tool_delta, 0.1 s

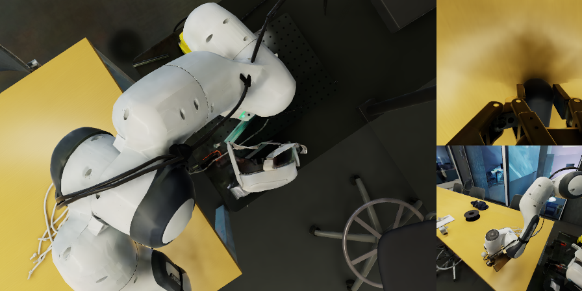R -208 973 -428, -12 99 -5, 36 0 -93, 37. Camera 997, 0 100 2, 100 0 0

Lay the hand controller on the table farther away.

R500500500500500500463
